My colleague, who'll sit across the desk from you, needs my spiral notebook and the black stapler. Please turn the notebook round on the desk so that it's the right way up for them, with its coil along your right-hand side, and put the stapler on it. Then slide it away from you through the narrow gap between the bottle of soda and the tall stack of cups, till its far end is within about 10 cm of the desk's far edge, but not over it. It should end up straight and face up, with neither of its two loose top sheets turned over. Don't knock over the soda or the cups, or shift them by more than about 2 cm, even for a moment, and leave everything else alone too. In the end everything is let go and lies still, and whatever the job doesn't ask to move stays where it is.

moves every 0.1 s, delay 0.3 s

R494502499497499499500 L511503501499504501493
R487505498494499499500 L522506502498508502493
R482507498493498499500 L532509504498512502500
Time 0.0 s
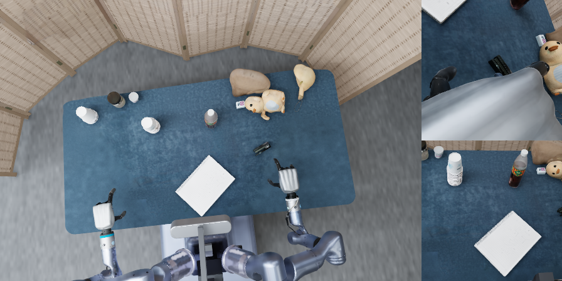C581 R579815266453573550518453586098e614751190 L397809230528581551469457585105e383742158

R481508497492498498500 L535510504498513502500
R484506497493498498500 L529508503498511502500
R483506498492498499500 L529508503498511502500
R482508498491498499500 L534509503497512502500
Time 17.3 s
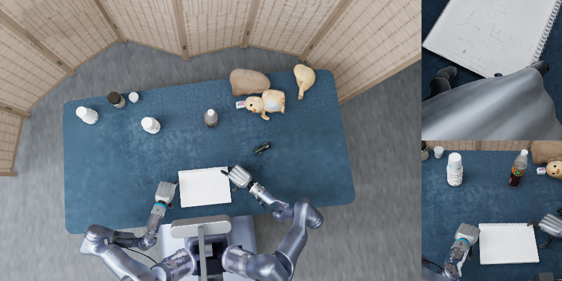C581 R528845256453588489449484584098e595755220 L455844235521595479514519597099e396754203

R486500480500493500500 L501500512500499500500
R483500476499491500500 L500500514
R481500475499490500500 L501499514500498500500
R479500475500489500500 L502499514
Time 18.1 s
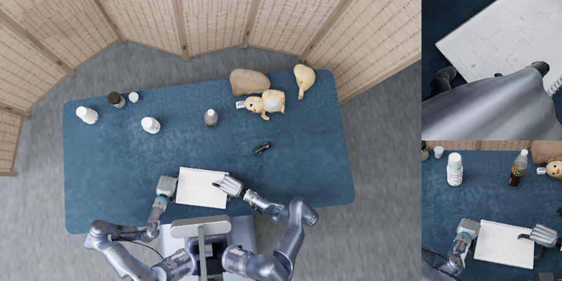C581 R517847242457588480432484572098e592758222 L455846243520596478512520597099e399754207

R472501475500486500500 L505499517
R483500484499491500500 L504499510
R483500485499492500500 L504499510500502500500
R477501482500489500500 L505499514
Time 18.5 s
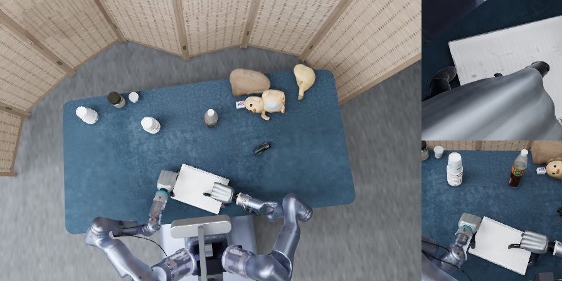C581 R507847232462588472419484557098e586758226 L456846250521596479511519597099e401752210

R482501485500491500500 L505498511
R481500489500492500500 L505499511500502499500
R474501486500490499500 L507500514
R480500489500493500500 L506498510
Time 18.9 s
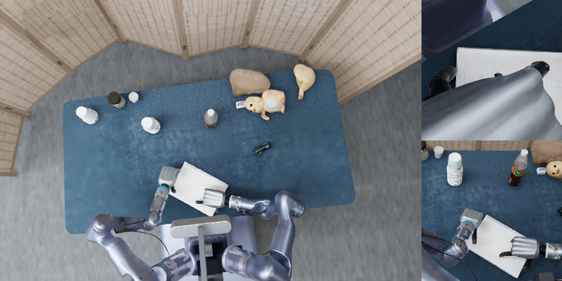C581 R499846225466588466412484545098e579758230 L458845255520596478513519597099e403750213

R481500491500494500500 L508499509500502500500
R475502489500492500500 L510500512500503500500
R468501488500491500500 L513499514500504499500
R469501490501492500500 L514499513500504499500
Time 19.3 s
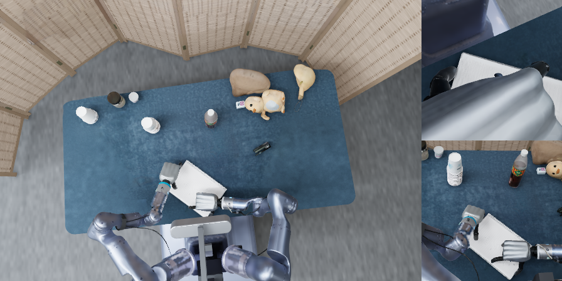C581 R490846220470588462408484535098e572759232 L459845259520596478514519597099e405749215

R469500494501494500500 L515499511500504499500
R469501495500496500500 L516500510499504500500
R469501499500497500500 L516500509499503500500
R471500501 L517499508500503499500
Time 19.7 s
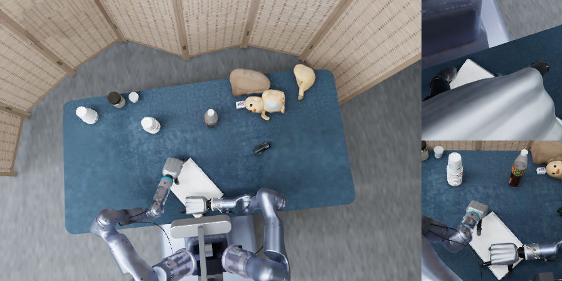C581 R478847215475588459404484524098e562760234 L463845265519596478519519596099e408748218

R472500504 L516500507500503499500
R473500504 L516500506500504500500
R475501506 L516499505500504500500
R477502508 L516499504499503499500
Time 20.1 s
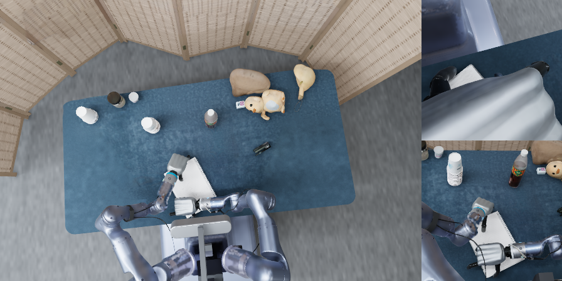C581 R466847215476588458403484520098e552761234 L468845269518596477523519595099e412748221

R478502510 L515500503499503499500
R480503511501502499500 L515500502500503500500
R482503511501503499500 L514500501500503500500
R485504510 L512499500500503500500
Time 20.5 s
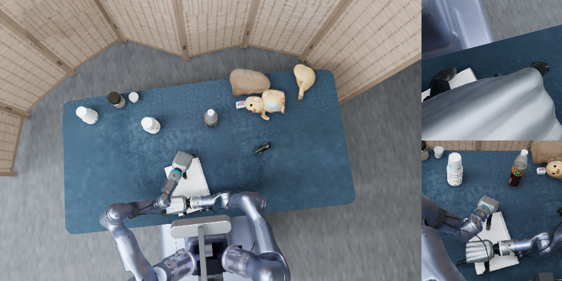C581 R455846216476587457404483521098e544762233 L474845271517596476527519594099e416747224

R492504508 L508499500
R498504500 L504500504
R502504494502498499500 L501500508
R503504495 L501499507
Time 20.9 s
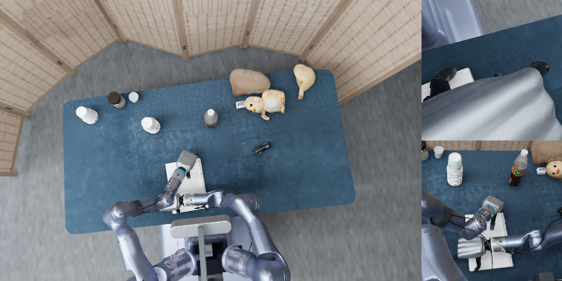C581 R448846220474587457404483523098e539763231 L478845272516596475531519593099e419748225

R503496495 L502491503
R503489496 L502483500
R500490501 L501486502
R500497503 L500495503
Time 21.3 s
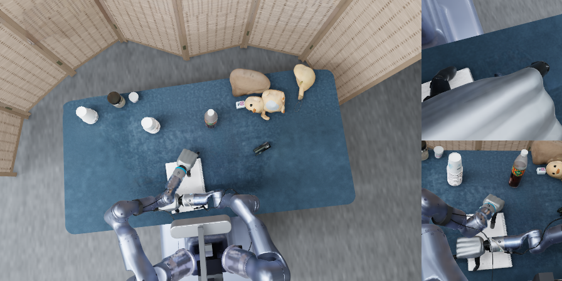C581 R447846219475588459404483522098e538763231 L479845273515596475532520593099e420747226

hold
hold
hold
hold
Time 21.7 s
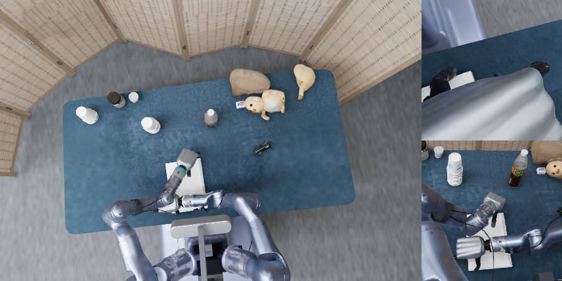C581 R447843218476588459404483521098e540759233 L479842274516595475531519593099e420743226

hold
R501486500 L500494501
R502472500 L500490501
R514473504501505498500 L500488500
R527482505502508496500 L500487500
R531487503499509495500 L500488500
R531492504500510496494 L497493494501502501500
R534497504500511496494 L494498487502504501500
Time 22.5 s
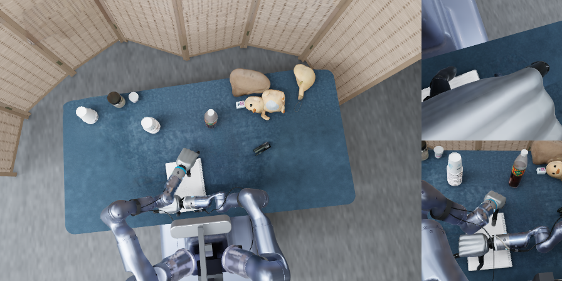C581 R452834219476590463404484523098e547753237 L479838274516595475531519593099e419740227

R536500504500511496500 L492501484502505502500
R522500504500507497500 L493502491501503502500
R522500503500507497500 L492501487502505502500
R530499504502508497500 L488501479504509503500
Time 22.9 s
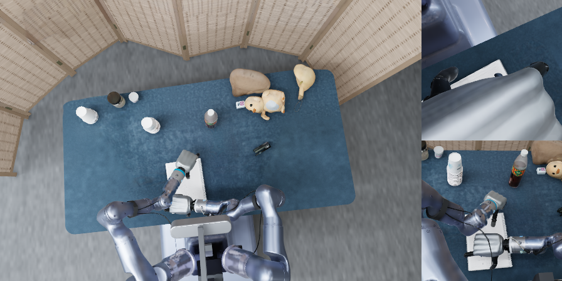C581 R465831220478592469407489535094e560750238 L478835270514596476535518592099e417738226

R537501504502510496500 L486502474504510504500
R523500504501507497500 L491501485503505502500
R522500504500507497494 L492501485502505502500
R530500506503509496494 L489501479503508503500
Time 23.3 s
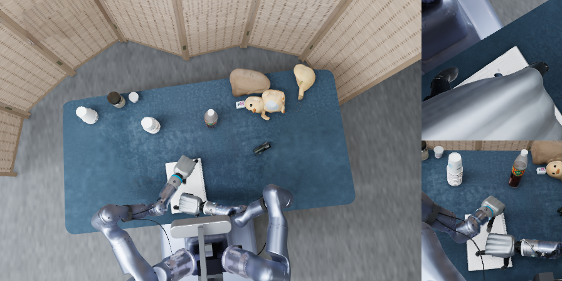C581 R477831222479594473411493544094e567747238 L475836263508597479543516589099e412739223

R537501506503510496500 L486502474504510504500
R522500504501506498500 L491501485503506502500
R519501511501506497500 L492500484502506502500
R525501518502507497500 L489500478503508503500
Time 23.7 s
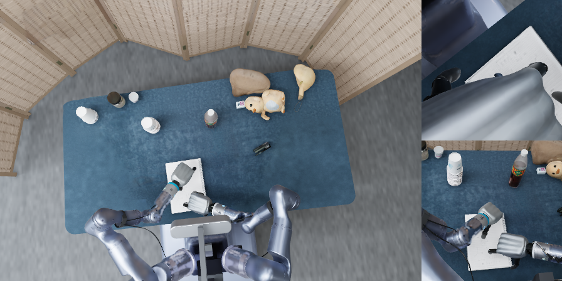C581 R488831223481596479416495554088e572746237 L471836255501598482552514584099e407739219

R531502522503509496500 L487502473504509504500
R518501513502506498500 L492501485503505502500
R515500515501505498495 L492501485502505501500
R520501523502506497495 L489500479503508503500
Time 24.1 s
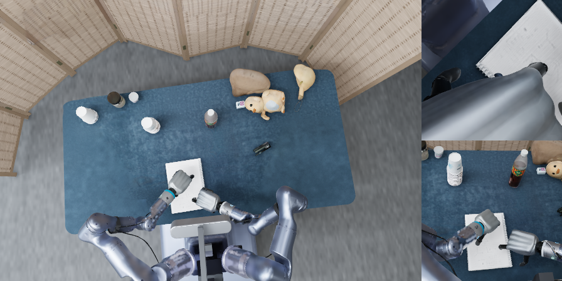C581 R498832229484597483421497561088e578744235 L467836247495599487561513578099e402740214

R525502528502507496500 L487502472503510504500
R516502517501504498500 L493500483502506502500
R516501518502504498500 L492501484502506502500
R520502522502506497500 L490500478504509503500
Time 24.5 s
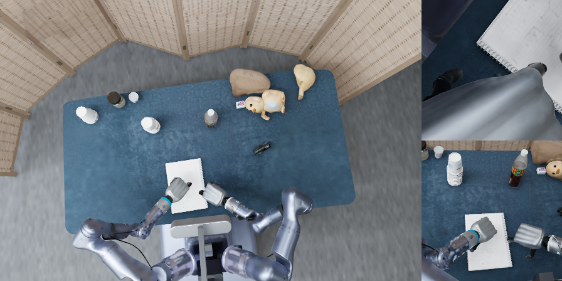C581 R505832237486598487426499568083e582741234 L463837239490599492568512572099e397740209

R525502529502508496500 L487502472504510503500
R516501518501505498500 L493500483502505501500
R515501518502504498495 L492501484502505502500
R519501522502505498495 L490500478503508503500
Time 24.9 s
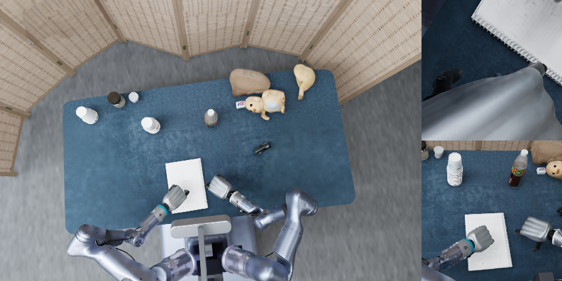C581 R513832245489599490432500573083e584737233 L459837231486599498575512565099e393739204

R525501529503507497500 L488501473503510504500
R516501518502505498500 L494500484502506502500
R515501517501505498500 L493500484503506502500
R519501523501506497500 L489500478504508503500
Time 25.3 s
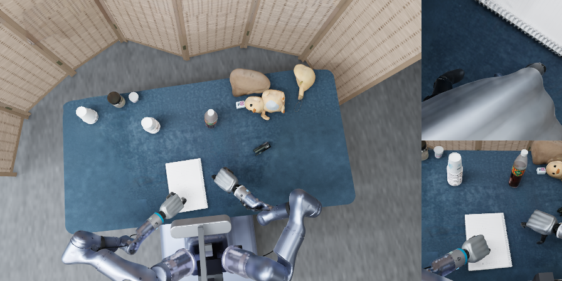C581 R521833254492599494437500578078e586734232 L455838223482598504581513557099e390739199

R523500528503507497500 L488502475503509503500
R514500518502504498500 L492501485502506502500
R512501514501503499500 L494503488502504501500
R512501514501503499500 L495505489502504501500
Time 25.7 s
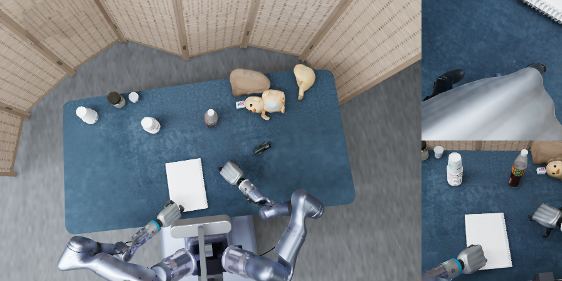C581 R528833263495600496443500583078e587732232 L451838215479597511587514548099e388738195

R512500514501504498500 L496506488501504501500
R509500511501503499500 L498504491501503501500
R507500509501502499500 L498503492
R506500507 L499502494501501500500
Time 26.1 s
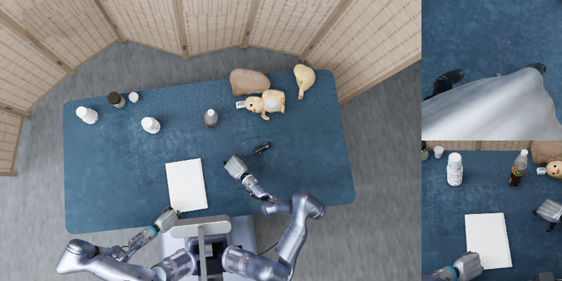C581 R533834269498600498448500585078e587731231 L448839210477596515589515542099e387738193

R505500506500502499500 L499502495501502500500
R504500506 L499502495
R504500506 L499502495500501500500
R504500506501501500500 L499502495500501500500
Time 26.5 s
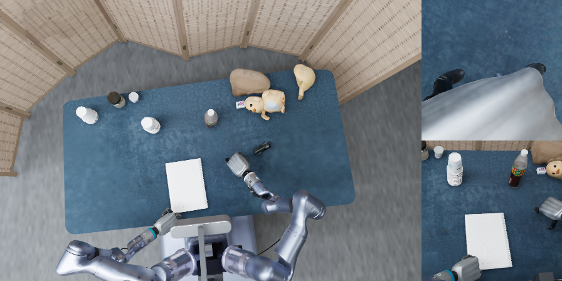C581 R536834272499600499450501587078e587730231 L447841207476596517590515540099e386739191

R504500505 L499502495500501500500
R503500503 L500501496
L501501498
hold
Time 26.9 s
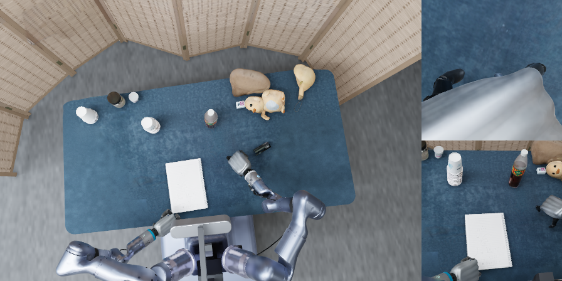C581 R538834274500600500451500587078e587730231 L446841206476595518591515538099e386740191

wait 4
R510501507
R520501513
R529502518
R530503518
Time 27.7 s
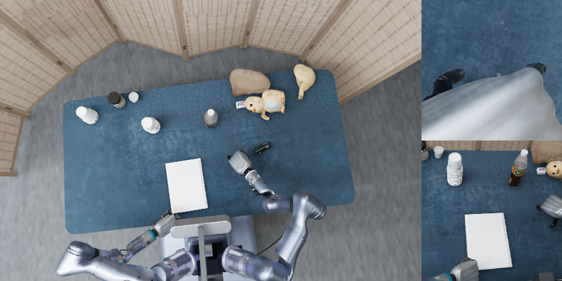C581 R538834275499600500452500587078e588730231 L446842206476595518591515538099e386740191

R528502516
R527502516
R528502518
R527503516
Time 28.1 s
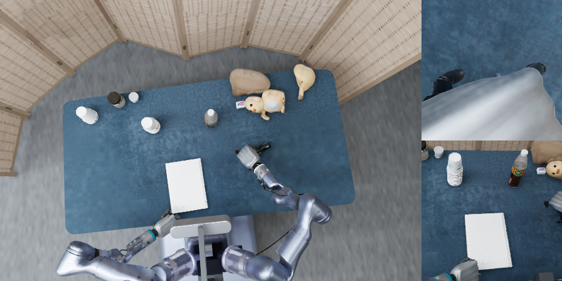C581 R549835282499600499452500588078e592730228 L446842205476596518591515538099e386740191

R527504515
R528505515
R527504515
R516512509
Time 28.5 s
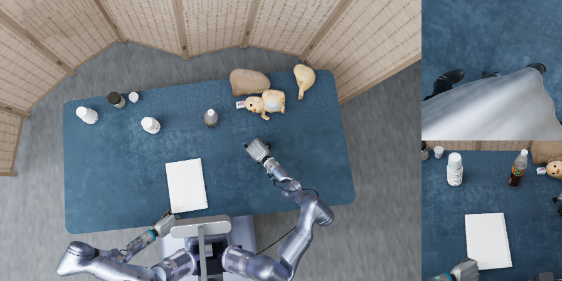C581 R560835290498600500453500588078e594732227 L446842205476596518591515538099e386740191

R507518504
R502519500
R503515501
R502511501
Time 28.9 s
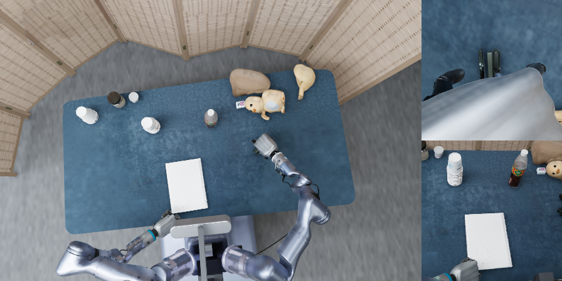C581 R569838295500600500452500588078e593736227 L446842205476596518591515538099e386740191

R501509500
R501508499
R500508499
R499508499
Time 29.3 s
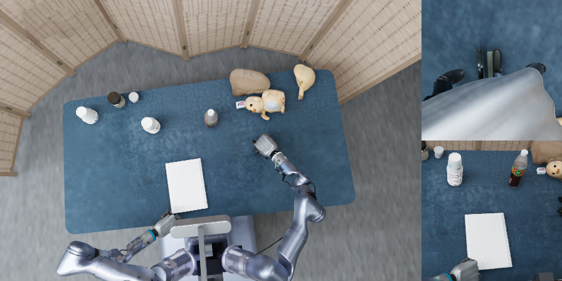C581 R571843296500600500452500588078e592742227 L446842205476596518591515538099e386740191

R498507499
R499506498
R499504498
R499502499500500500460
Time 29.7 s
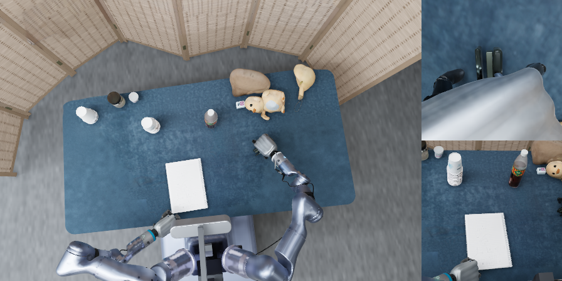C581 R571846296500600500452500588078e591745227 L446842205476596518591515538099e386740191

R499501499500500500460
R499501499500500500460
R499501499500500500467
R499501499500500500469
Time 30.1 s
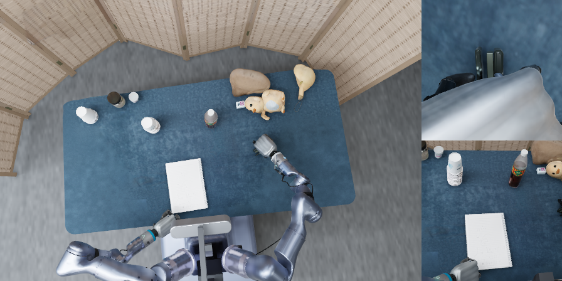C581 R571847296500600500452500588042e591747227 L446842205476596518591515538099e386740191

R499501499500500500469
R499501499500500500469
hold
hold
